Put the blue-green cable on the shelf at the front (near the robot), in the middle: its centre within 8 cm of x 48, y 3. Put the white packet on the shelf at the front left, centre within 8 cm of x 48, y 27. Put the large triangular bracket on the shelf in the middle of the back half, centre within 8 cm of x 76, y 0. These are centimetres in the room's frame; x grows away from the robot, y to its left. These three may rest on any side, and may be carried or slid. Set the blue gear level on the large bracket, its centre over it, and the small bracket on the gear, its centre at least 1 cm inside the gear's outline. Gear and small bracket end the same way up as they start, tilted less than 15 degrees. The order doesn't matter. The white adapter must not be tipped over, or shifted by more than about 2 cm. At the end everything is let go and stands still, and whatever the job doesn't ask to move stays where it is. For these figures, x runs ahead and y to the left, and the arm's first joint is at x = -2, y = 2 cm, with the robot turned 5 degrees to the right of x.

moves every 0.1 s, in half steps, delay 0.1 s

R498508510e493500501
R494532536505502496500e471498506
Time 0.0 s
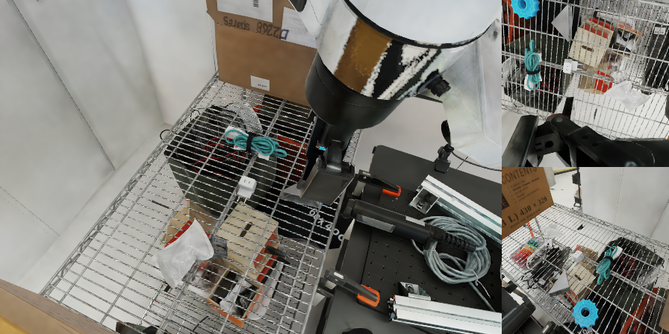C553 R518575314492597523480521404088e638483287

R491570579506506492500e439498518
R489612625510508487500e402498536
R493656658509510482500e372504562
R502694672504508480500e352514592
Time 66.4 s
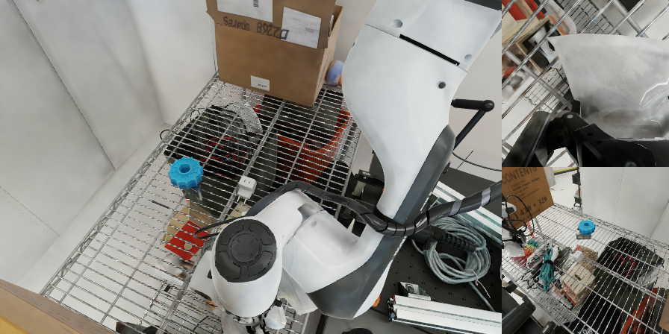C553 R500670287502600499539499408075e572524329

R512510498
R510506497
R509504498
R509502498500504503514
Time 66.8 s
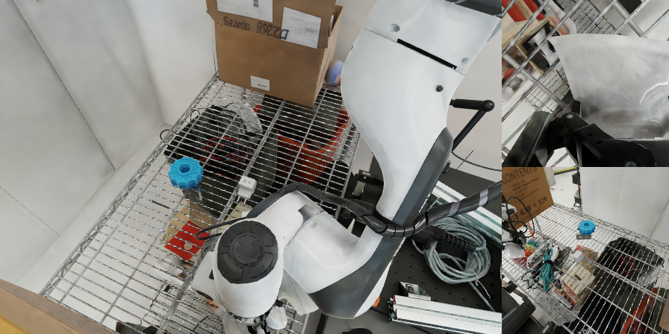C553 R500671287501600499538499407075e571525329

R510502497500502503513
R512502498501502502513
R510500499500502500509
R506498500
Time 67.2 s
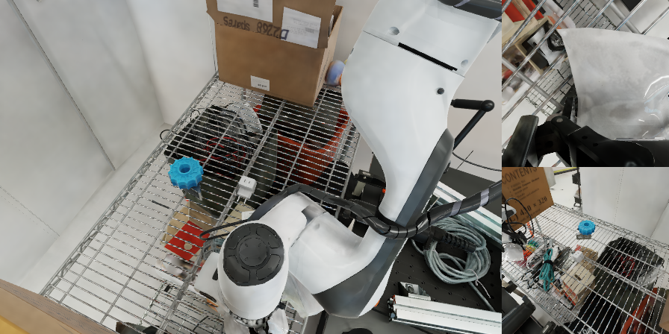C553 R501672286501600499537499407088e571525329

R503496503
R501494504
R501494504
R501494504
R501496504
R503496503
R501496502
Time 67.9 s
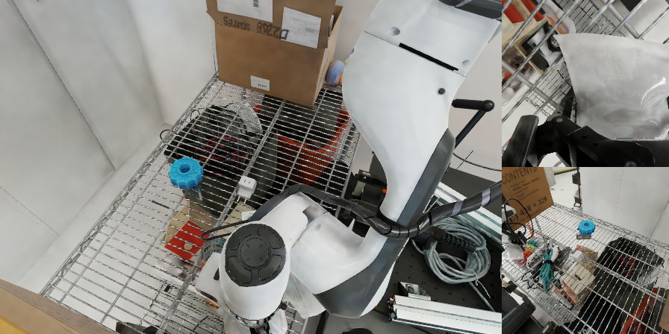C553 R501672287500600499537499407088e571525329

R503498500
hold
hold
hold
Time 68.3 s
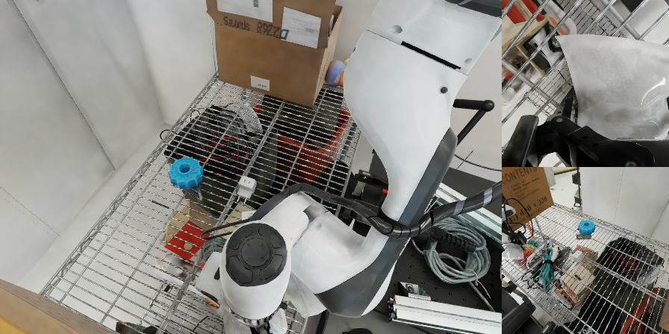C553 R502671287500600499537499407088e572524329

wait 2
R500472500
R500446500
R500400500
R503366503
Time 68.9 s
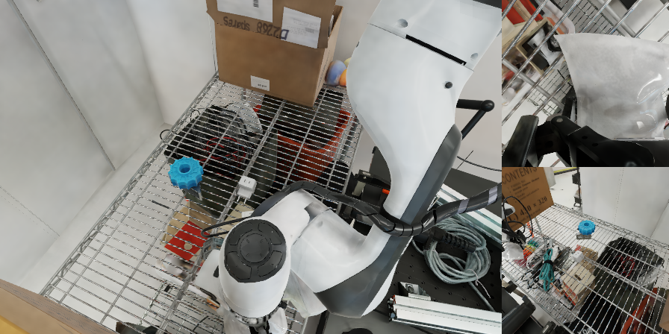C553 R501667286500600498534498406088e574520329

R490370535504502499477
R479388565506508498477
R469440584506512498480
R463484586503514497490
